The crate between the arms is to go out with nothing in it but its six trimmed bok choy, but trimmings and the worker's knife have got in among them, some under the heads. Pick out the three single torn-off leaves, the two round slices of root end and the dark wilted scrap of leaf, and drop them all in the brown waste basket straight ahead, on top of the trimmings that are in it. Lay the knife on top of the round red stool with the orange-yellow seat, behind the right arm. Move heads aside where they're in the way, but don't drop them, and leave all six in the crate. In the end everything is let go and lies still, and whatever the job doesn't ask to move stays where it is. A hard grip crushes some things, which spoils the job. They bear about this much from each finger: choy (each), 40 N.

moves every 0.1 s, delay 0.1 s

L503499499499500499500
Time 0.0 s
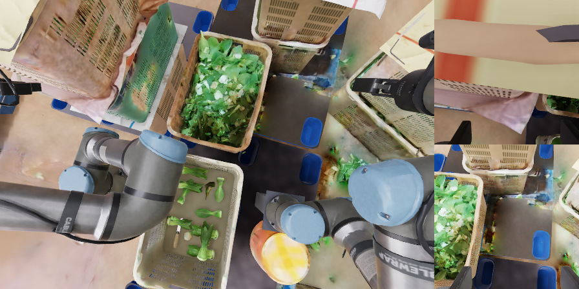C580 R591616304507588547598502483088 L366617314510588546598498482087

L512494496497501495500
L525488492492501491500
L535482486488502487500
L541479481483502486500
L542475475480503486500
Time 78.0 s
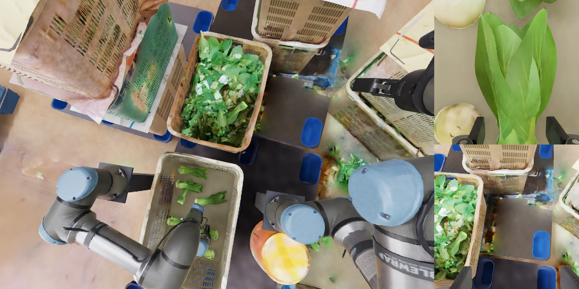C580 R591616304507588547598502483088 L467845161500600500521500598064

L501498501500499500460
L501498501500499500460
L502498500500500500460
L503498500500500500460
L502498500500500500460
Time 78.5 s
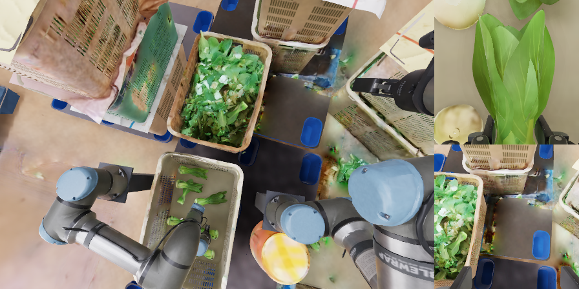C580 R591616304507588547598502483088 L466845161500600500521500598042

L502499500500500500460
L502499500500500500460
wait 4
L500494500
L500488500
L499484500
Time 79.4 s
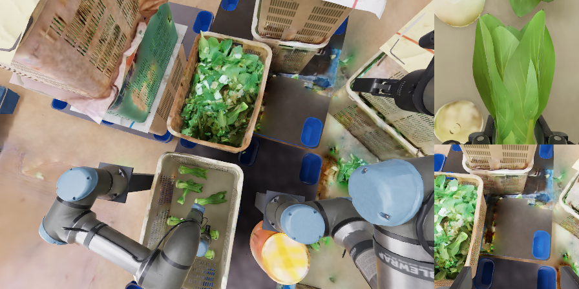C580 R591616304507588547598502483088 L467842161500600500521500598042

L499484500
L499490500
L499496500
hold
hold
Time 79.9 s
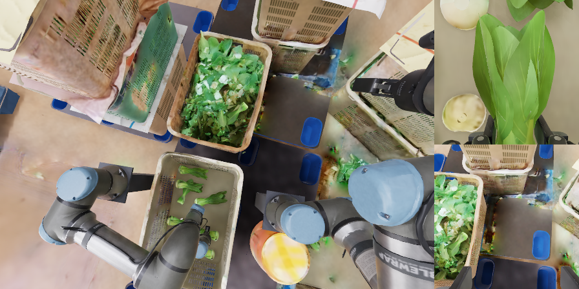C580 R591616304507588547598502483088 L467838161500600500521500598042

L502502505
L505503510
L508503514
L509503514
L509504514
L508504514
L508504514
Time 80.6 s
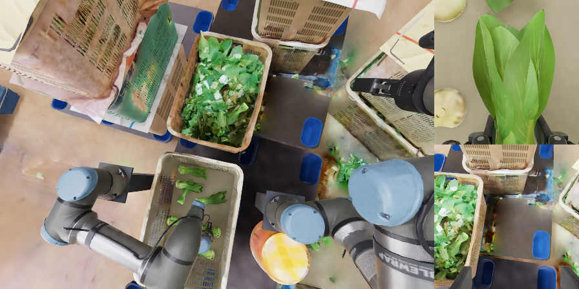C580 R591616304507588547598502483088 L471840168500600500521500598042

L506503511
L505507509
L505510508
L505510508
L503506505500500500514
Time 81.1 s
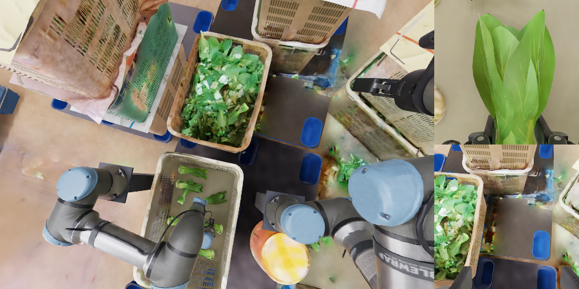C580 R591616304507588547598502483088 L474843172500600500521500598042

L501502502499500500514
L500501501500500500514
L499501501500500500508
L498501501
hold
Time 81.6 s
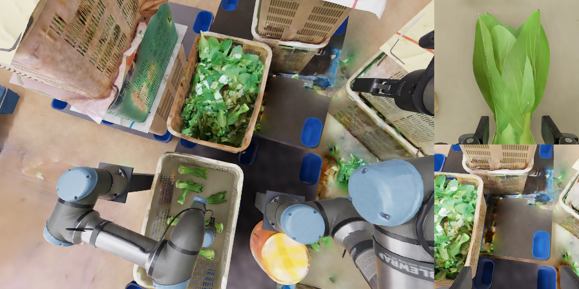C580 R591616304507588547598502483088 L474843173500600500521500598056

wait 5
L500494500
L500488500
L501483500
L503482499
L503482499
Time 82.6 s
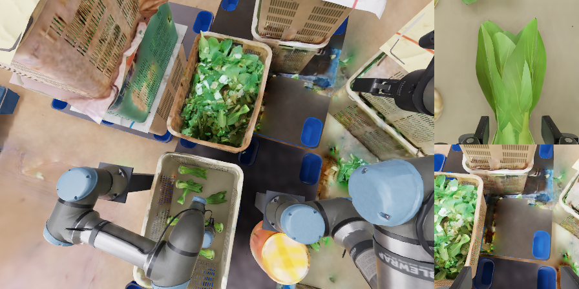C580 R591616304507588547598502483088 L473839173499600500521500598056

L503482499
L502483499
L502483499
L502482499
L502481500
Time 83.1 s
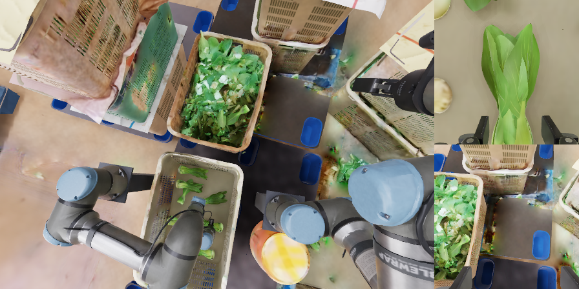C580 R591616304507588547598502483088 L474832173499600500521500598056

L502482500
L502483500
L503489500
L503494500
L502498500
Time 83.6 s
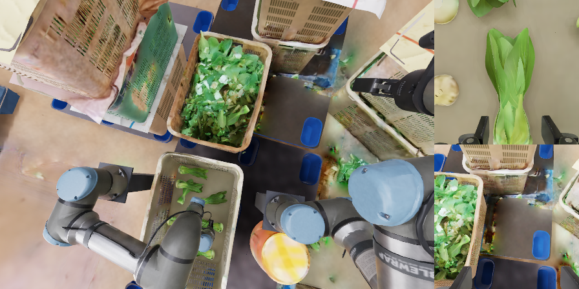C580 R591616304507588547598502483088 L474826173499600500521500598056

L502498500
L503498500
L502499500
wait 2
L501500498500502500500
L499499492500508500500
L496498484500516500500
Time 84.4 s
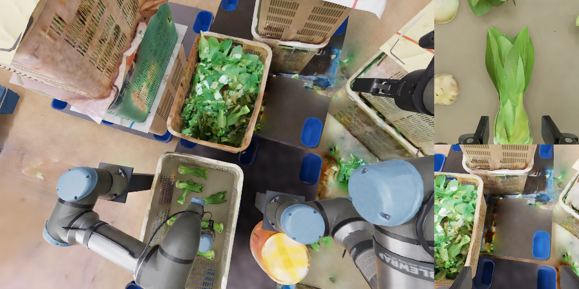C580 R591616304507588547598502483088 L474826172500600500524500597056

L493498474500524500500
L491497468500530500500
L489497464500534500500
L486496463500536500500
L486496464500535500500
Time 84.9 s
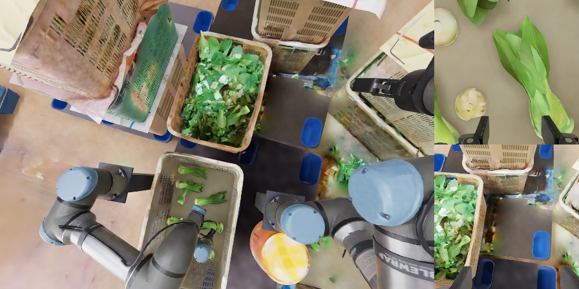C580 R591616304507588547598502483088 L470824159500600500565500576056

L485496466500533500500
L487496470499529500500
L488497476499523500500
L493498484500514500500
L496499492500506500500
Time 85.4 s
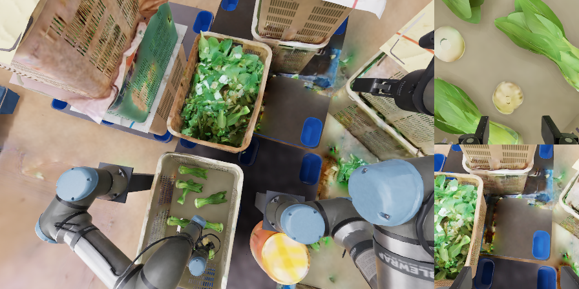C580 R591616304507588547598502483088 L465823146500600500590500543056

L499500497
hold
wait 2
L500520500500503500500
L500558502500507500500
L497574505500509500500
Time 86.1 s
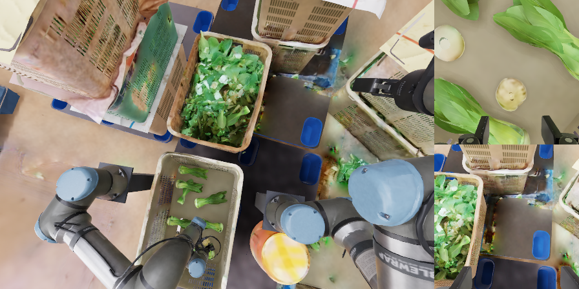C580 R591616304507588547598502483088 L466830145500600500592500539056

L496550505501505501500
L497516503
L499501501
hold
hold
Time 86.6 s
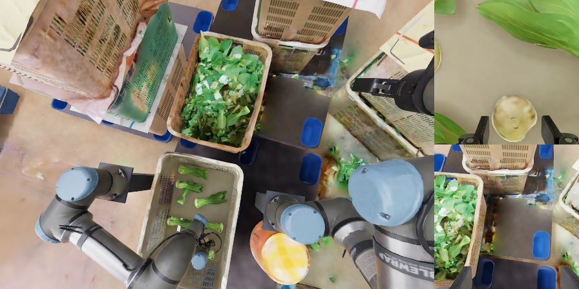C580 R591616304507588547598502483088 L465842147500600500594500535056

L500502500500500500506
L500504500500500500506
L500509500500500500505
L499514501
L499514501
L499511501
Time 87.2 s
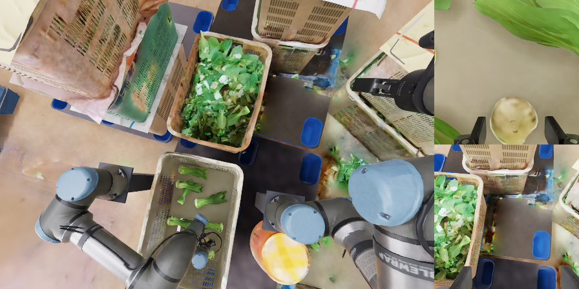C580 R591616304507588547598502483088 L465846147500600500594500535062

L499506501
L499505501
L499503501
L499502501
hold
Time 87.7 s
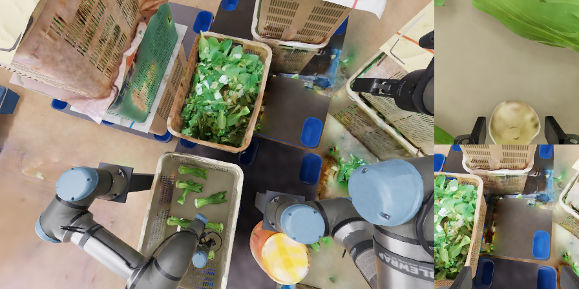C580 R591616304507588547598502483088 L465847147500600500594500535062

hold
L499501501500500500483
L499501501500500500483
L499501500500500500485
L500500500500500500492
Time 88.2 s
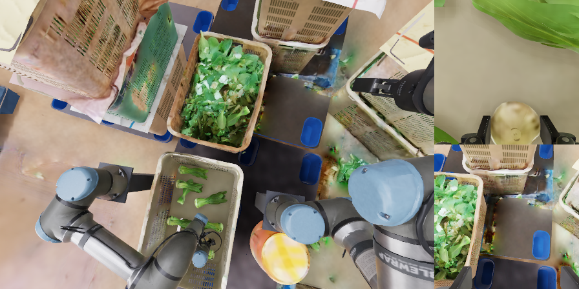C580 R591616304507588547598502483088 L465847147500600500594500535052

L500500500500500500492
L500500500500500500492
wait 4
L500494500
L500488500
L501482499
L502482499
L502482499
L502482499
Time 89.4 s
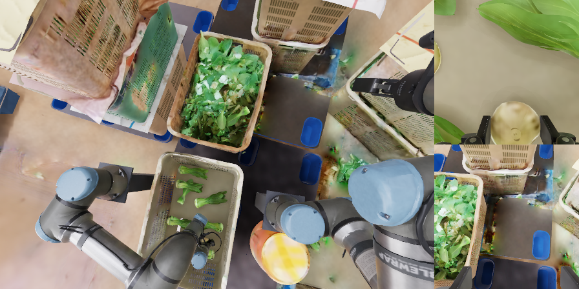C580 R591616304507588547598502483088 L464842147499600500594500535052

L503481498
L502482499
L501482499
L501482499
L502488499
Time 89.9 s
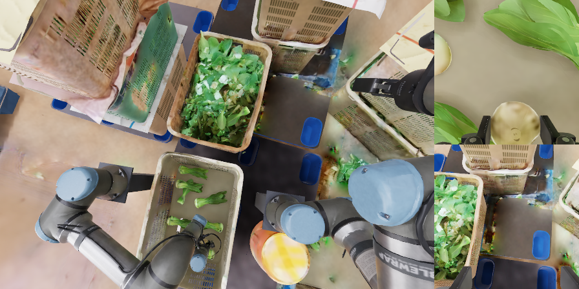C580 R591616304507588547598502483088 L464834147500600500594500535052

L502494499
hold
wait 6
L500498507499499502490
L501493525497496506490
L501486548494491512490
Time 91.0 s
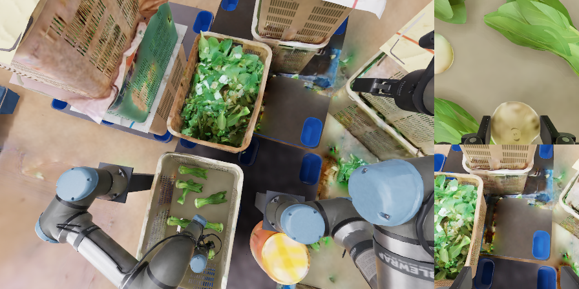C580 R591616304507588547598502483088 L465832150497600499593503536052

L498477565490487516490
L493468570487483518490
L489462566484482516490
L487461555484482514490
L488465541486485510490
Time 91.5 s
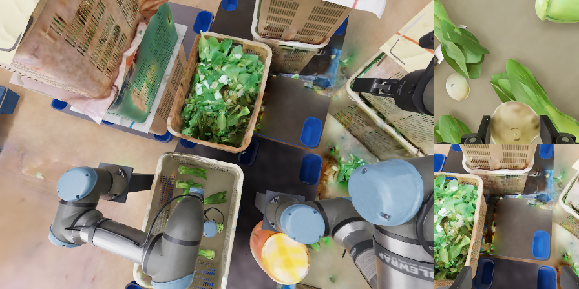C580 R591616304507588547598502483088 L462818179476594475577534554052

L492476524490489506490
L497489510495495502490
L499498502
hold
hold
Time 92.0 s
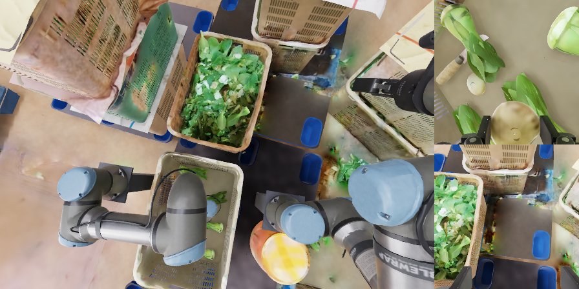C580 R591616304507588547598502483088 L460812185474590465570543557052

hold
L506495504
L523481516501498498490
L545462535501496495490
L562441556501494493490
L567425575502493492490
L564412592503492491490
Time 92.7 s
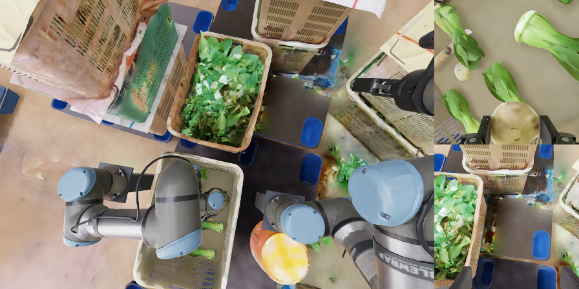C580 R591616304507588547598502483088 L479792203482592464569537562052

L553405603504492490490
L538402608504492491490
L521405605505492492490
L506413595506492493490
L495427579506493494490
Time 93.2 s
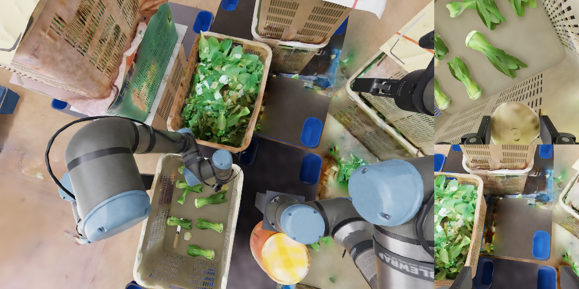C580 R591616304507588547598502483088 L495749250500595470565523573052

L490444559504495496490
L491466536502497498490
L495485515
L498497503
hold
